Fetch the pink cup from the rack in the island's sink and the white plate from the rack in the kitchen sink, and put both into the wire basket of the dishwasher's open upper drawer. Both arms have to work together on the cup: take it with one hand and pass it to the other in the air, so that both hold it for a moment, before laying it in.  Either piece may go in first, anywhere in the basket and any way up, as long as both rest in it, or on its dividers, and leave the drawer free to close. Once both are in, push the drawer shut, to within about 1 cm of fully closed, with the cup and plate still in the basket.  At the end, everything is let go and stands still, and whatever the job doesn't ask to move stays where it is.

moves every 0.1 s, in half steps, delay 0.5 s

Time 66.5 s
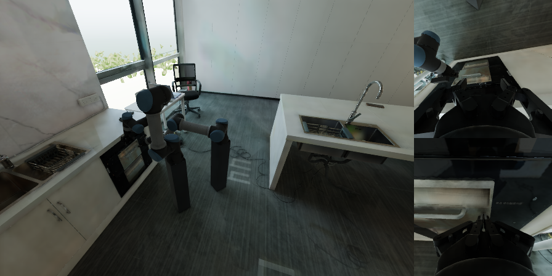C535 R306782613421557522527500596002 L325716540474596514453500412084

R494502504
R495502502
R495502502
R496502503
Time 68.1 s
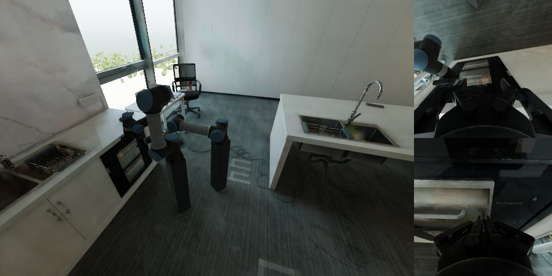C535 R302782614421557522527500596002 L325716540474596514453500412084

R548492492500500500514
R561484489500500500507
R578474490502500501540
R583468493501500503531
R581466496501500503540
R570470498499500502540
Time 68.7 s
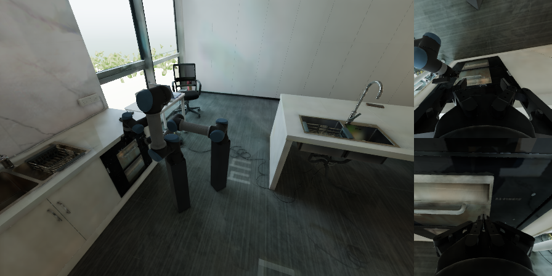C535 R306784613421558522527500596003 L325716540474596514453500412084

R549474499502500501540
R536478499501500503539
R515482501501500503527
R505486503499500502515
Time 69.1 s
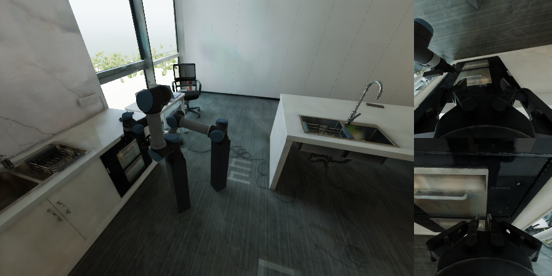C535 R320781611421558522527499596029 L325716540474596514453500412084

R496486503
R496486503
R496488503
R496488503
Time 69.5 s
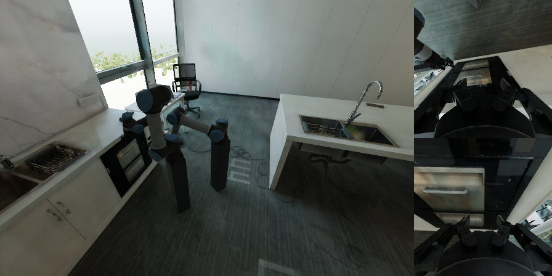C535 R330779610421558522527499596076 L325716540474596514453500412084

R497492501
R499494502
hold
hold
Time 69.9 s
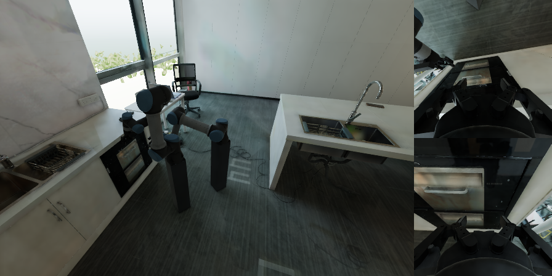C535 R330779611421558522527500596085 L325716540474596514453500412084

hold
hold
hold
hold
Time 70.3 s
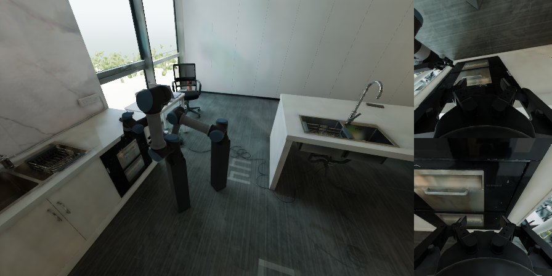C535 R330778611421557522527500596085 L325716540474596514453500412084

hold
hold
hold
hold
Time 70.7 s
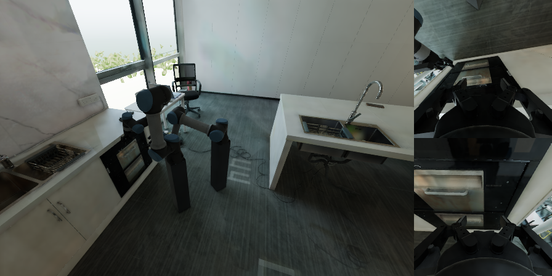C535 R330778611421557522527500596085 L325716540474596514453500412084

hold
hold
hold
hold
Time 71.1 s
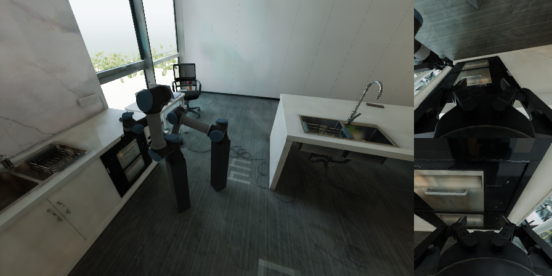C535 R330777611421557522527500596085 L325716540474596514453500412084

done
